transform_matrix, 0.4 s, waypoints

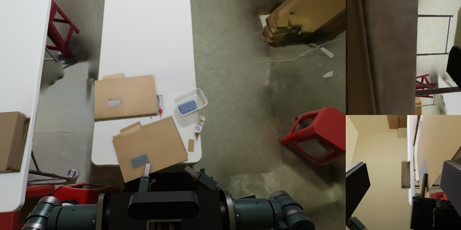R 189 -104 77, 59 81 0, 0 0 -100, 64. L 216 105 -32, 98 -16 -13, -13 2 -99, 77. Camera 61 -16 1291, 33 -2 -94, -3 -100 1
right matrix: 0.806 0.003 0.592 0.189 -0.592 0.003 0.806 -0.104 0.001 -1.000 0.004 0.077; gripper: 0.064
left matrix: -0.166 -0.128 0.978 0.216 -0.986 0.023 -0.164 0.105 -0.001 -0.992 -0.130 -0.032; gripper: 0.077

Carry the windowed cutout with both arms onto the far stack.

left matrix: -0.170 -0.137 0.976 0.197 -0.985 0.026 -0.168 0.105 -0.002 -0.990 -0.139 -0.034; gripper: 0.076
